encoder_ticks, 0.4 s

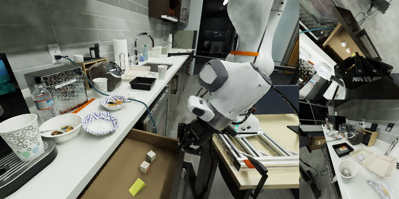R joints -7 -5 50 -160 -70 156 76, 315 235 -6, 46 -17 -87, -42 82 -38, 0. Camera 426 613 377, -1 -90 -43, -100 1 0
1965,1987,2618,226,1251,3818,2916,0

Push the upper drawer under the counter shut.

2052,2191,2753,300,1124,3482,3252,0
